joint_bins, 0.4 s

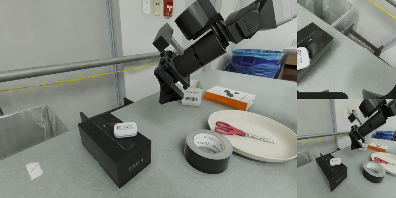R joints 29 120 94 -15 12 -13, 508 225 148, 76 17 -63, 44 -84 31, 66. Camera 280 565 317, 59 -69 -42, -76 -65 0

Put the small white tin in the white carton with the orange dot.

126 134 136 128 67 126 247
